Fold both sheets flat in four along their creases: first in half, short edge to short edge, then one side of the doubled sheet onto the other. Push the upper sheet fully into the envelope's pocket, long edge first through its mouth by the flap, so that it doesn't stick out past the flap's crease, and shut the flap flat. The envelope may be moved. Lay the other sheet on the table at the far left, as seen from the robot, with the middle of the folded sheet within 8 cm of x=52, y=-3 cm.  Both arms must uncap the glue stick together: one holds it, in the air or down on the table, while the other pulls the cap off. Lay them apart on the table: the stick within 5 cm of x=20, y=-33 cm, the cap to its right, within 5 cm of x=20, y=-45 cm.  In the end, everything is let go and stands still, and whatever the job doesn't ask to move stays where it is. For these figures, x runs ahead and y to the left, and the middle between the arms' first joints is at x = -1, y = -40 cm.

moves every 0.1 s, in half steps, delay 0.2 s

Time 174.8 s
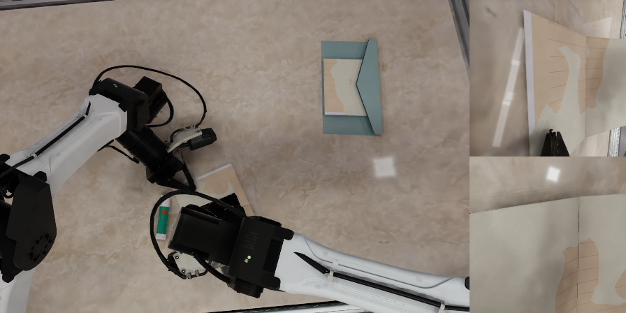C576 R490676256479596517464476590091 L474689278560561448527423442000

R524564444502500478500 L488548495501506508500
R525574448496502476500 L488548495501506508500
R527584452493504471500 L488548495501506508500
R526584464489502471500 L488548495501506508500
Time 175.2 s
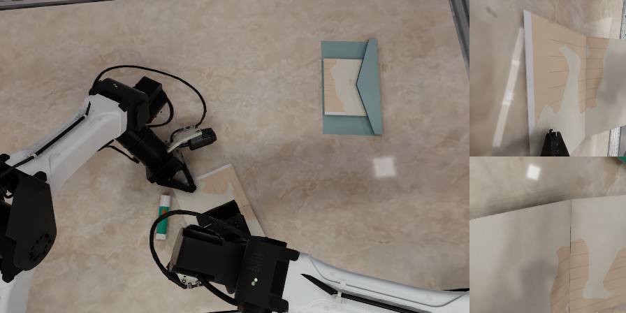C576 R489676255478593528464466587091 L474689278560561448527423442000

R523576474485500472500 L488548495501506508500
R514546483482498480500 L488548495501506508500
R505522490481496488500 L488548495501506510500
R504508496478494494500 L488548495501506508500
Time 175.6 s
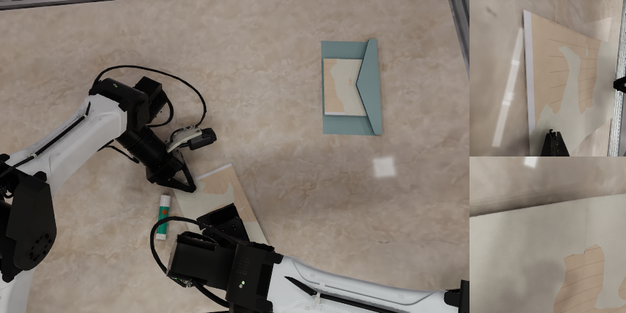C576 R489683256484594530464466587091 L474689278560561448527423442000

R509508495477490494500 L488548495501506508500
R507502487482486500500 L488548495501506510500
R498488480489482511500 L488548495501506508500
R497474472498480520500 L488548495501506508500
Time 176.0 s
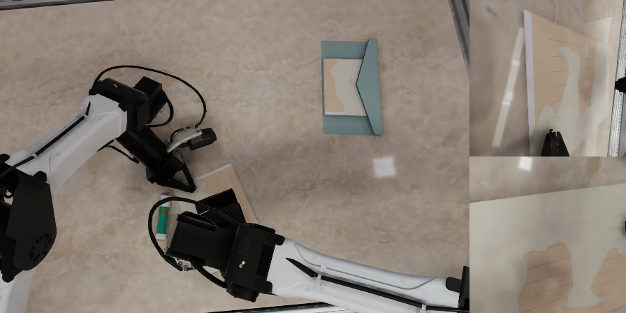C576 R489680263481593531467465587091 L474689278560561448527423442000

R501464466504478524500 L488548495501506508500
R494464477497478526500 L488548495501506508500
R485470492490476525500 L488548495501506510500
R480486504480474522500 L488548495501506510500
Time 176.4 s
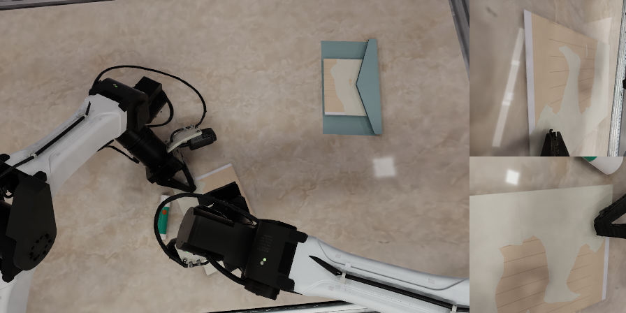C576 R488674265467588535468454583091 L474689278560561448527423442000

R483502504474472520500 L488548495501506508500
R484510494472468517500 L488548495501506508500
R477508484472466519500 L488548495501506510500
R474510477482468516500 L488548495501506508500
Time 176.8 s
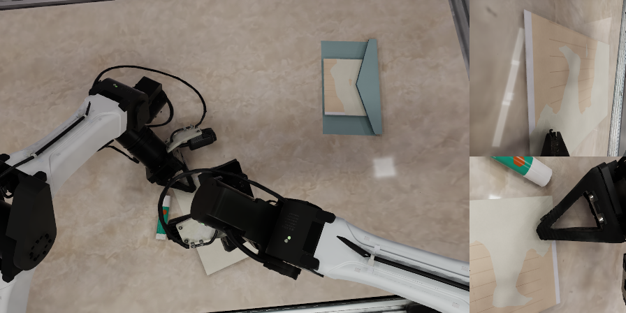C576 R486669275455582535472450582091 L474689278560561448527423442000

R474512475495472514500 L488548495501506508500
R476522474503476508500 L488548495501506510500
R478528474507478507500 L488548495501506508500
R480530476511482507500 L492536497501504506500
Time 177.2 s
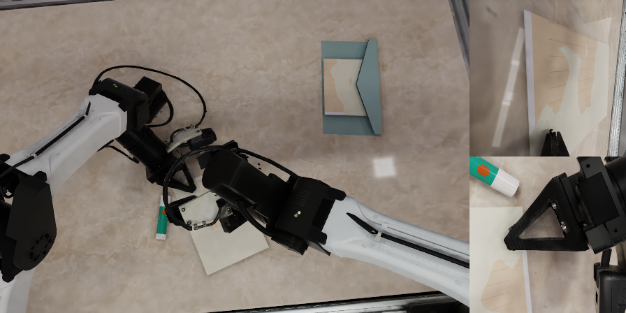C576 R482667280444576534471444578091 L474689278560561448527423442000

R482534478513484507500 L494524499
R484538476514486505500 L498498500502502502500
R482538476514486505500 L502470502502500500500
R480540474514486505500 L497456506
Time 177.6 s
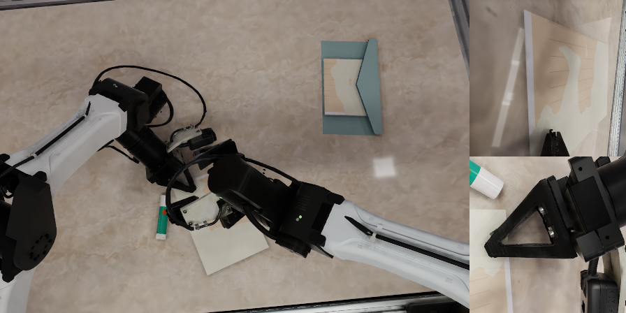C576 R482668283441569541473435571091 L474689278560561448527423442000

R481546470514484505500 L493440513
R481556464510484503500 L471432529
R482562462506484501500 L456424544
R480570462500484496500 L445444549
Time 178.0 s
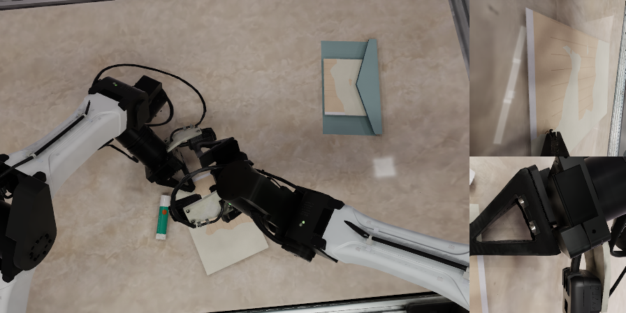C576 R481668286437559550478425562091 L473688279557563448528425440000

R482578462495484493500 L433478546492498495500
R484586460489484489500 L450500519486500497500
R488590457487482489500 L472500497486502497500
R490592455485482486500 L493482485488504495500
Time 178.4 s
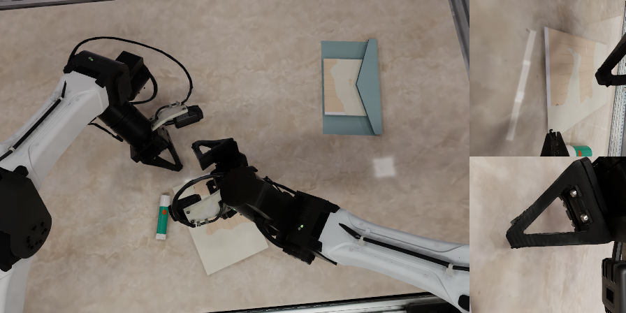C576 R480670288435554554481420557091 L465685289558565451529428438000

R493592453485482486500 L503466490495502491500
R493590451483484486500 L507464493497500492500
R495588451483484488500 L507468495497500492500
R497586451483484488500 L506468497497500492500
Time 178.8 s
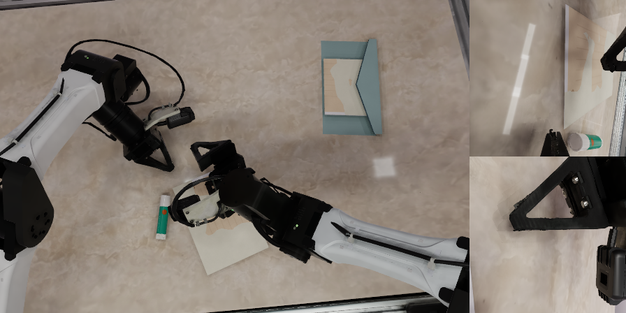C576 R479673288435553554481420556091 L463686288557564449530426440000

R497584451483484488500 L508470499497498492500
R497580451483484486500 L508476499499498492500
R495576449483484486500 L504486496496498496500
R497570449483484486500 L502492498
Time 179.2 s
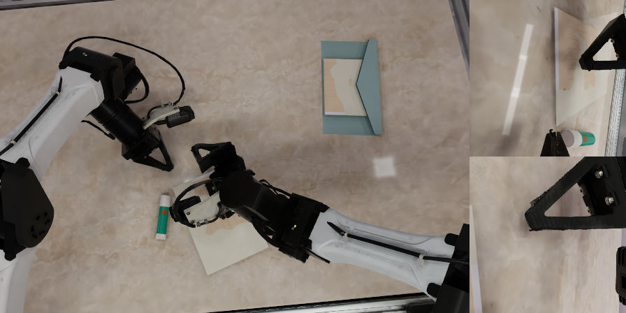C576 R479676288435553554481419556091 L464684288558563448527425440000

R497564451483484486500 L500494498
R499550452483484486500 L500496500
R499538452483484486500
R499530450483484486500
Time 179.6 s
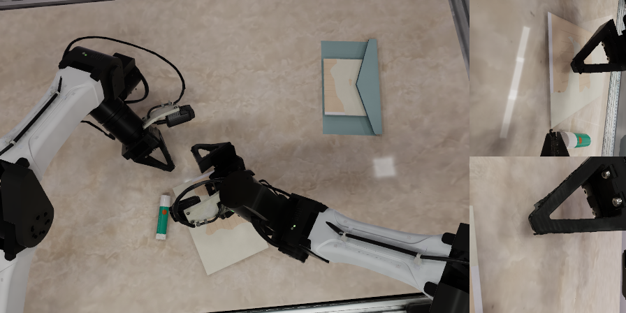C576 R479676288435553554481419556091 L464683287559562448526424441000

R497528449483484486500
R497520451483484488500
R495510453485484490500
R492502455485484490500
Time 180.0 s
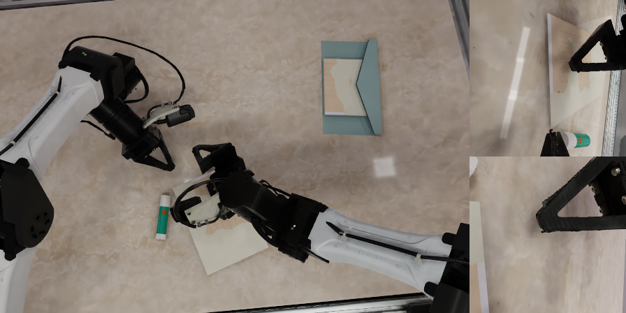C576 R479677288436555554480420557091 L464683288559562448526424440000

R490498455487484493500
R488498455485484492500 L498500496
R486496454487484493500 L498500496
R486502456487484493500 L498500496
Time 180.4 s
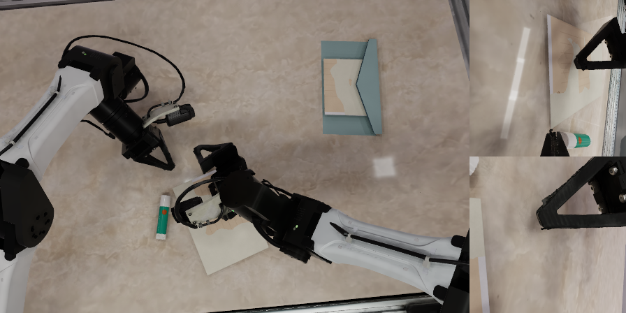C576 R480675287436556554479421557091 L464683288559562448526424440000

R486504456487484493500 L498500496
R486510456487484493500 L498500496
R486512456487484493500 L498500498
R486512456486484495500 L498500498
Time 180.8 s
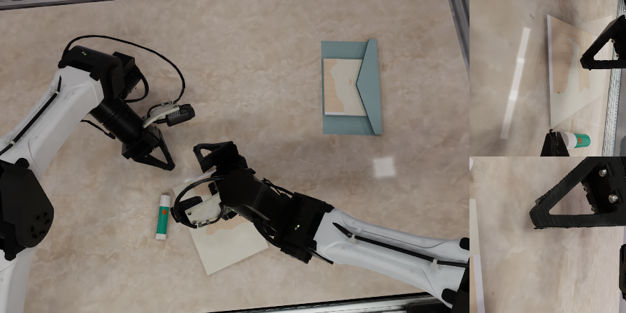C576 R480674287437556553479421558091 L464683288559562448526424440000

R484510458486484495500
R486510458486484495500
R488508463488486497500 L498500498
R493510473492490497500 L498500496
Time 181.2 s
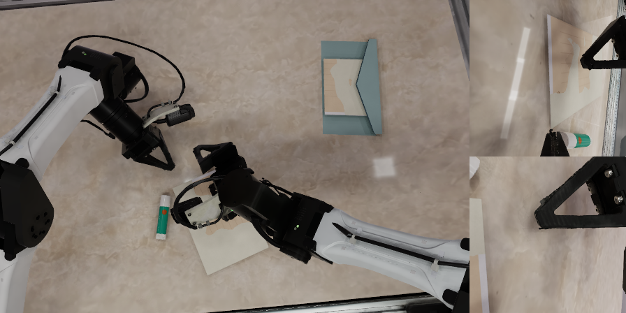C576 R479674286436558551476422558091 L464683288559562448526424440000

R499510486494494497500
R502508496
R502506502
R502502504
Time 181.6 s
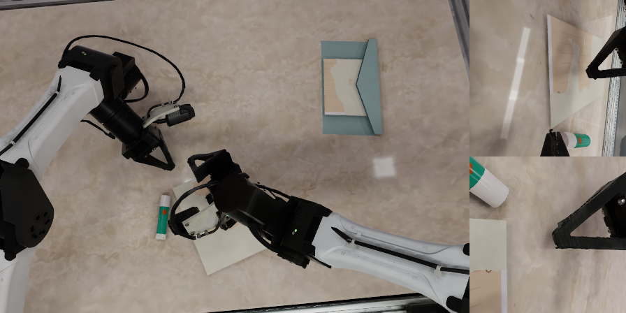C576 R478675282435561545472425560091 L464683288559562448526424440000

R501500506
R501500506
R501500506
R500500504
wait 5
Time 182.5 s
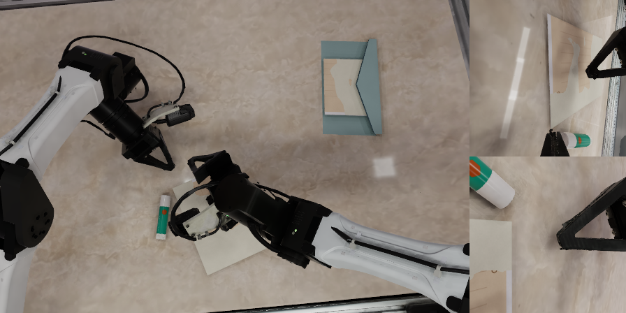C576 R478675281435561545472425560091 L464683287559562448527424440000

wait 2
R503502494496502498500 L505498494502500496500
R505504488493502493500 L509496491505498494500
R515508471481502484500 L524496482502498496500
R525514454470504473500 L540494486504496496500
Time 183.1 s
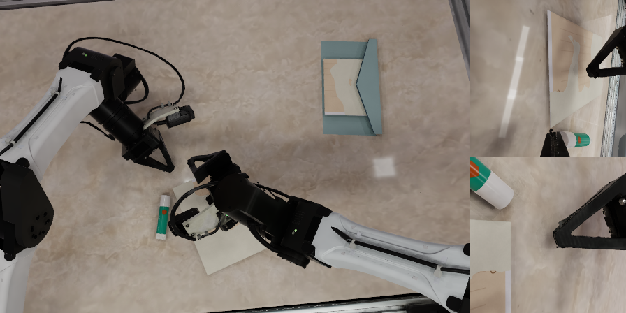C576 R478674281435561545472425560091 L463683285558560446527422443000

R534520437461504464500 L555500491509496493500
R542522424458504460500 L561510492511494491500
R550526417454506455500 L556524507515492487500
R559532413453508451500 L550532523522492484500
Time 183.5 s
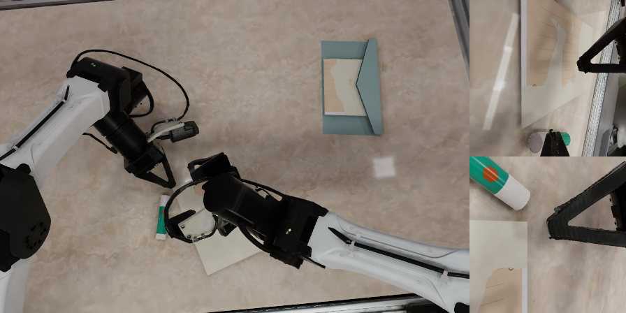C576 R479675277443572538466436569091 L467681276555558440531419450000

R561536412453510447500 L540534540526492482500
R565544412455512443500 L534534545526494480500
R569558410456514437500 L530528547526494480500
R577576409454514431500 L530526545526496480500
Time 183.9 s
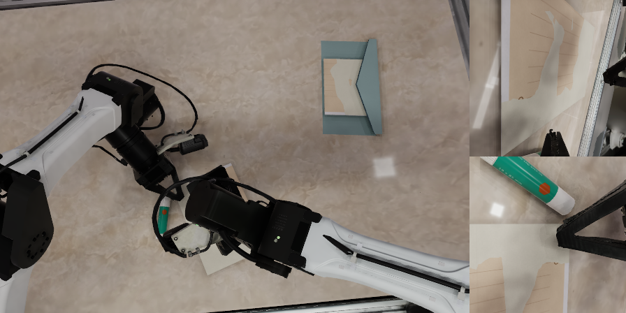C576 R481671267457586526460456581091 L469685273555558440533419452000

R583584410457516429500 L528524543524496482500
R587578412459516430500 L526522543524496482500
R577562431469512443500 L526520541522496482500
R568558442474510453500 L526520541522496482500
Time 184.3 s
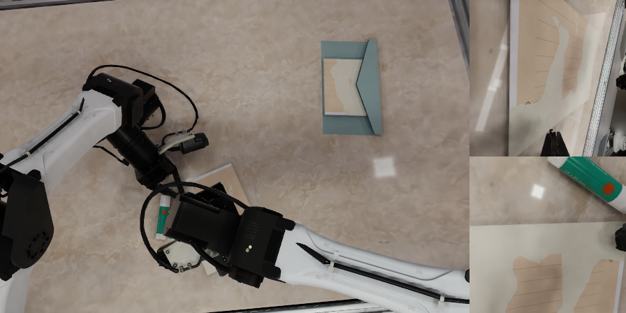C576 R485677258476596514458476588091 L470685274555558441533419451000

R563560454480508460500 L526518539522496482500
R552554463483506466500 L526518539522496482500
R541556470487504473500 L523518536522498484500
R535554473490502477500 L519516534519498488500
